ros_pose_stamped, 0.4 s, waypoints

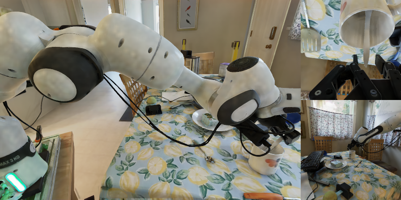R 845 -341 124, 59 -17 -79, 28 96 0, 40. Camera 289 -526 482, 35 83 -43, 91 -41 -6
pose: {position: {x: 0.8454, y: -0.3414, z: 0.1236}, orientation: {x: 0.135, y: 0.936, z: -0.046, w: 0.323}}
gripper: {position: 0.0399}

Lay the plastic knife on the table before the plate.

pose: {position: {x: 0.8435, y: -0.3414, z: 0.1238}, orientation: {x: 0.135, y: 0.937, z: -0.048, w: 0.320}}
gripper: {position: 0.0355}
